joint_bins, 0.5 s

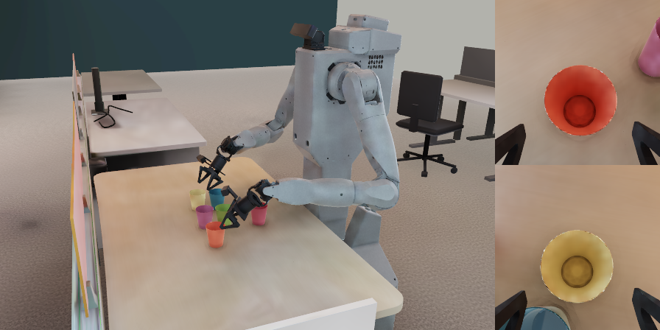R joints -8 -37 35 111 -67 -46 -45, 547 -138 113, 64 13 -76, 20 -98 0, 89. L joints -4 32 -10 -106 14 45 23, 561 235 110, 62 -39 -68, -53 -85 0, 89. Camera 997 1707 897, -32 -88 -34, -94 34 0

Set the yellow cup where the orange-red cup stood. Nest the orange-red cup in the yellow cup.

113 124 145 114 123 141 132 252 145 126 113 147 132 122 121 252
